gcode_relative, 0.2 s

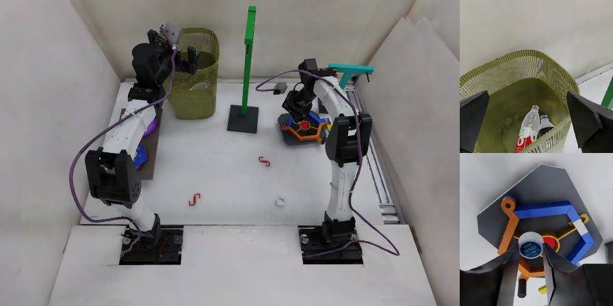R 460 -233 102, 18 25 -95, 89 -46 4, 28. L 522 185 386, 91 -42 8, -41 -90 -13, 90. Camera -190 44 943, 50 -1 -87, -1 -100 0

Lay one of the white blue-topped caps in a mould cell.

T1 G91 G1 X-0.2 Y0.0 Z-1.4 A0.0 B0.1 C-0.1 S18.2
T2 G91 G1 X0.0 Y0.0 Z0.0 A0.0 B0.0 C0.0 S89.8
